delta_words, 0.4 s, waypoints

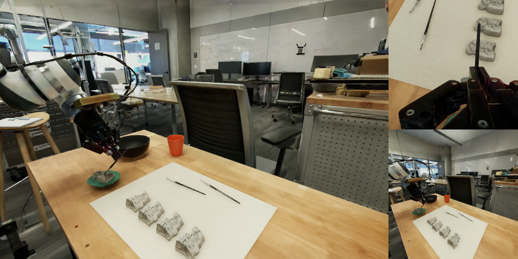R -251 262 552, 62 73 -29, -43 1 -90, 4. Camera 387, -1 31 95, 100 2 0

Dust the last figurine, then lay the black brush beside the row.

R right 11 down 2 near 11 tipaway 1 cw 3 tipleft 1 close 4
